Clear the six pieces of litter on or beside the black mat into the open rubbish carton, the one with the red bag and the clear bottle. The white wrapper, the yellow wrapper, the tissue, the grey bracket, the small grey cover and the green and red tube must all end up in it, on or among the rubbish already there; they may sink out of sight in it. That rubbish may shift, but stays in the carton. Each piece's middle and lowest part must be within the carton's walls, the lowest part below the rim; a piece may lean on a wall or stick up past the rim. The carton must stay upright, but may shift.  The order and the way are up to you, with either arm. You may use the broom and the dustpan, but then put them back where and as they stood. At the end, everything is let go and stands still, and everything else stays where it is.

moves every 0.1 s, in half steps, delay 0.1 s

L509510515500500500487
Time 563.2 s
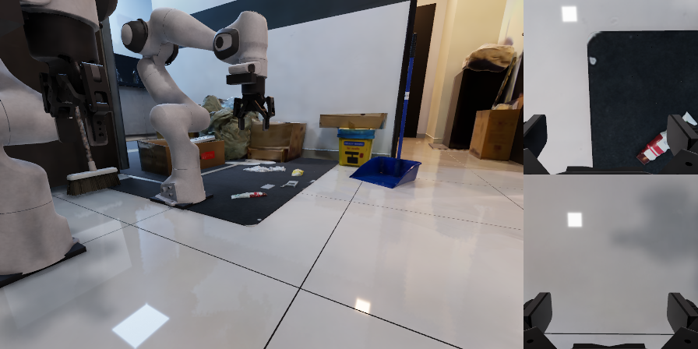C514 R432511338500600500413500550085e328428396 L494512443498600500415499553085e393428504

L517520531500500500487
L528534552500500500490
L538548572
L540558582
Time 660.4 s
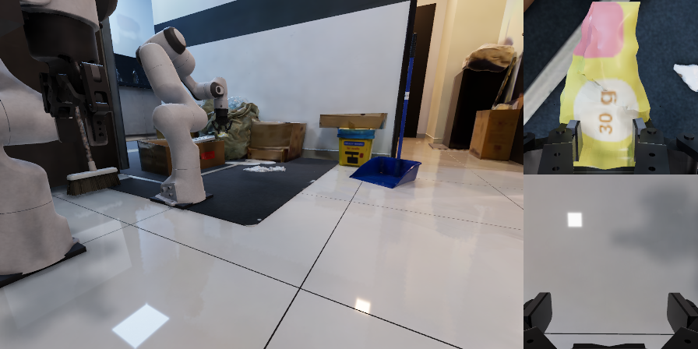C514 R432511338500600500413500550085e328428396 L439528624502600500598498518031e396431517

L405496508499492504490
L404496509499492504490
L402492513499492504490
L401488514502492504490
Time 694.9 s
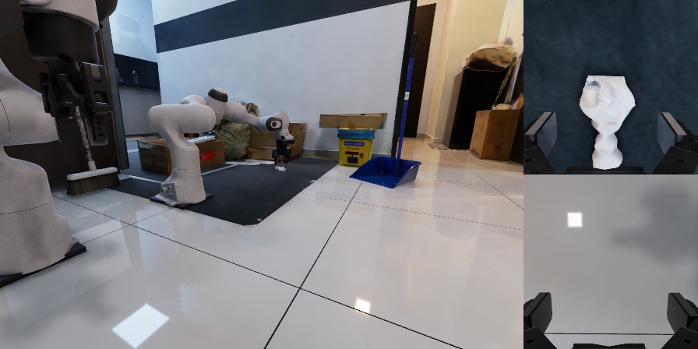C514 R432511338500600500413500550085e328428396 L535577632500600499412499453072e439489564

L502498504
L500496503
L497496500
L497496498
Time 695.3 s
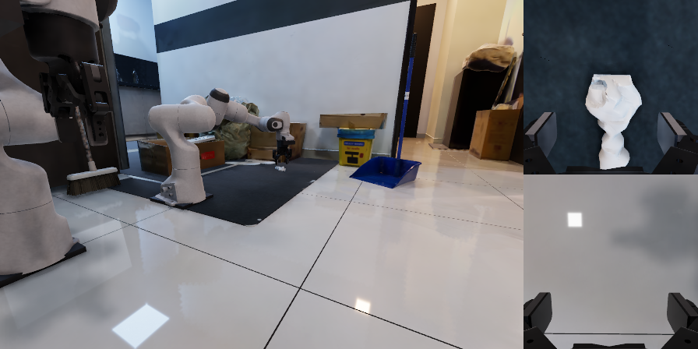C514 R432511338500600500413500550085e328428396 L536577633499600500411499454072e441490564

L497498498
L498498496
L498498496
L498498496
L498498496
L498498496
L498498496
hold
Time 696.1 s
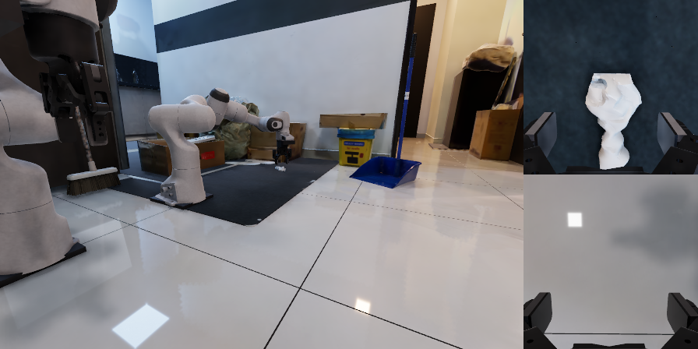C514 R432511338500600500413500550085e328428396 L536577633499600500411499454072e441489564

hold
hold
hold
hold
hold
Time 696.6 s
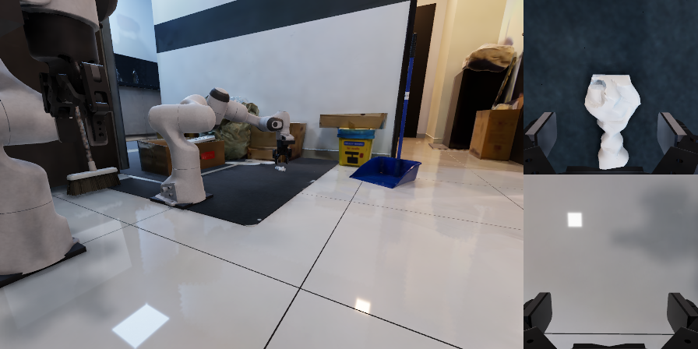C514 R432511338500600500413500550085e328428396 L536577632499600500411499454072e441489564

hold
hold
hold
L497516498
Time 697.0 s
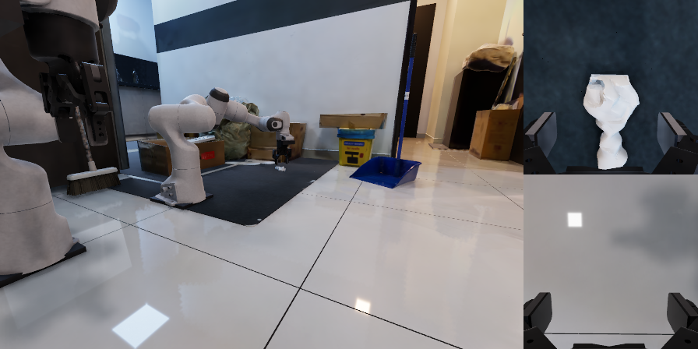C514 R432511338500600500413500550085e328428396 L536577632499600500411499454072e441489564

L495532494500498497500
L496542495
L496548495
L502544497
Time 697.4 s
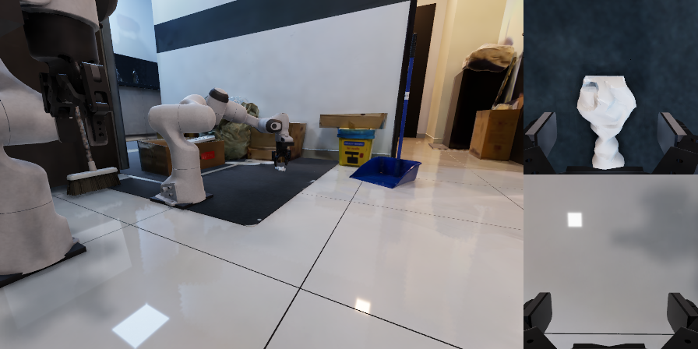C514 R432511338500600500413500550085e328428396 L535580632499600500411499454072e440489564

L507538498
L510528500
L510518500
L510512503
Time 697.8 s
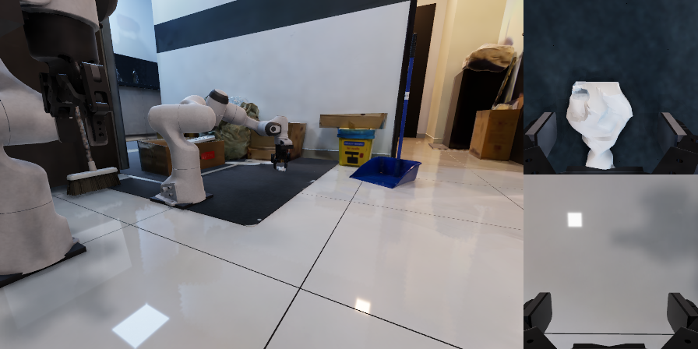C514 R432511338500600500413500550085e328428396 L534584631500600499411499454072e439491565

L510510503
L510510503
L510510503
L509510505501498498460
L509508502500498500460
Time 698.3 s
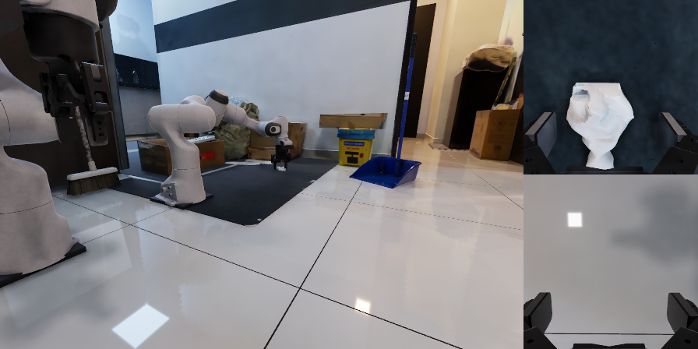C514 R432511338500600500413500550085e328428396 L534584631500600500411500454070e439491565

L509504502500498500460
L508500503500498500460
L504498505500500500460
L502498504500500500460
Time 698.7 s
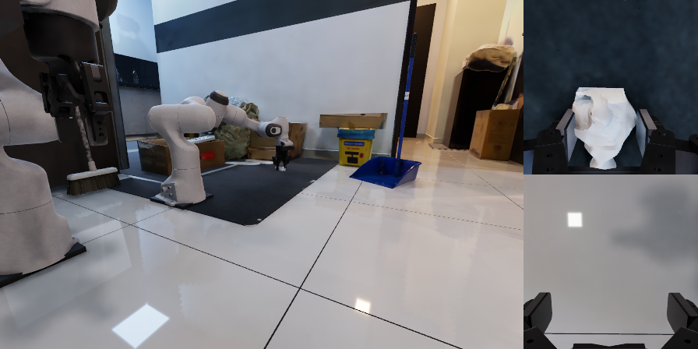C514 R432511338500600500413500550085e328428396 L535585631500600500412500453038e439492565

L500500503499500502466
L499502502499500502475
L498502499499500502476
L497502498499502502476
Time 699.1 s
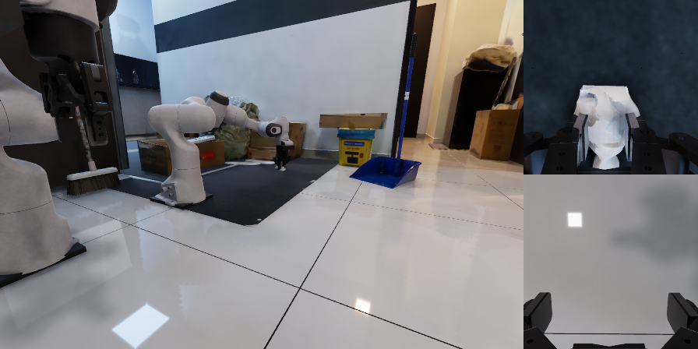C514 R432511338500600500413500550085e328428396 L536585632501600500412501453023e440493565

L497502498499502502476
L497502498
L497502498
L497502498
L497502498
L497490498
L497478498
L497456498
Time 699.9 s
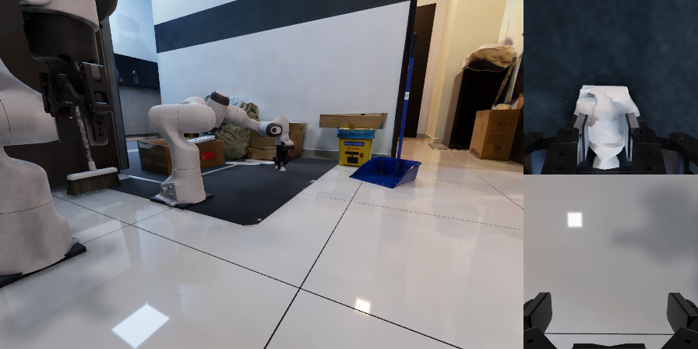C514 R432511338500600500413500550085e328428396 L535585631500600500412500453023e440493565

L497434500
L498402503
L493378502
L492394501
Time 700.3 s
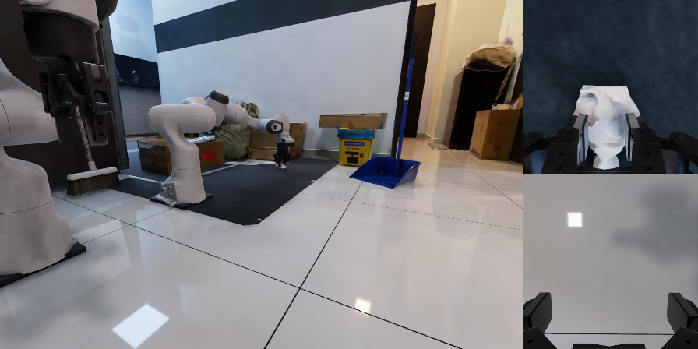C514 R432511338500600500413500550085e328428396 L536579631500600499412500453023e440491565

L488418499
L488452496
L489476491
L490486490
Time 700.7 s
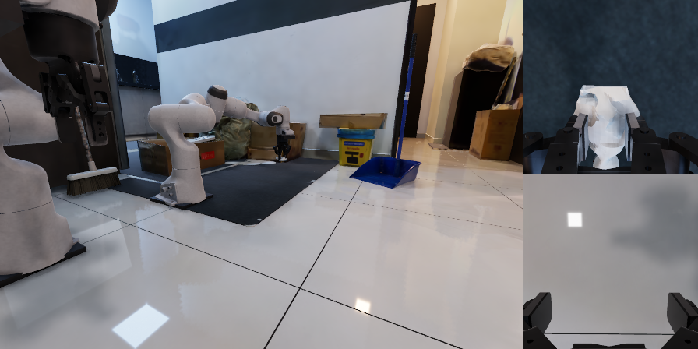C514 R432511338500600500413500550085e328428396 L536568633500600500412500453023e440486564

L492488491
L492488491
L492488491
L491488493
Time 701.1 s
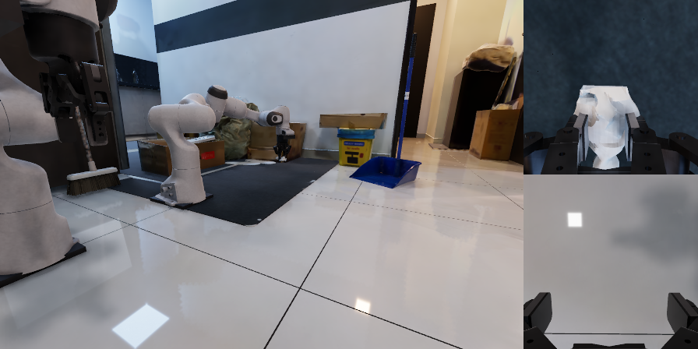C514 R432511338500600500413500550085e328428396 L536568632500600499412500453023e440486564

L491488495
L494490498
L497494500
hold
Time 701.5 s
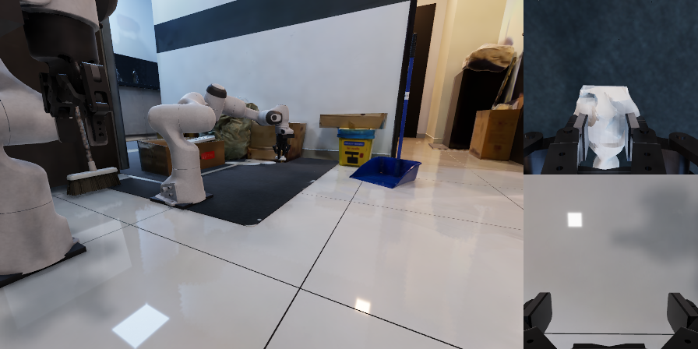C514 R432511338500600500413500550085e328428396 L535566631500600499412499453023e438485564

hold
L503504502
L505504504
L505502504
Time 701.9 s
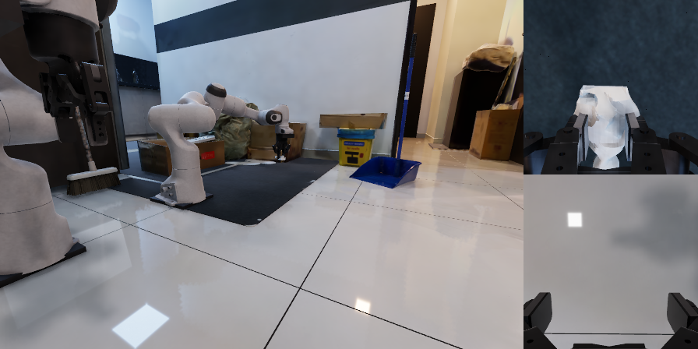C514 R432511338500600500413500550085e328428396 L535566631499600499411499454023e438484564

L504500501
L504500501
hold
hold
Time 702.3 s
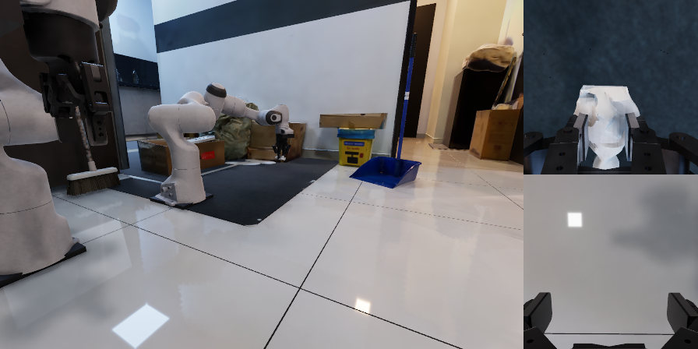C514 R432511338500600500413500550085e328428396 L535567631500600500411500454023e437483564

L482486501
L460474499
L429454501500498500490
L404438499
L378420497500496500490
L362410492
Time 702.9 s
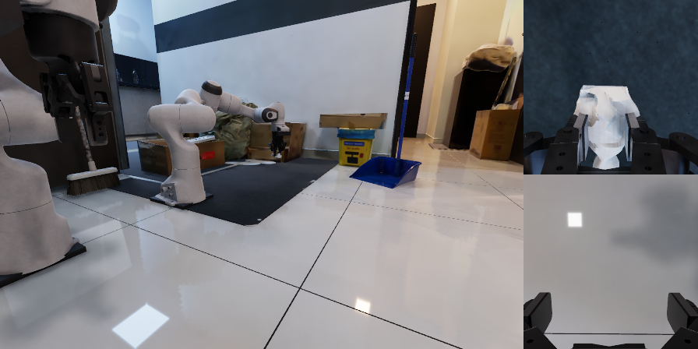C514 R432511338500600500413500550085e328428396 L527561633500600500412500452023e430479563

L354406486500498500490
L351404483499498502490
L351404481
L352404482499500504490
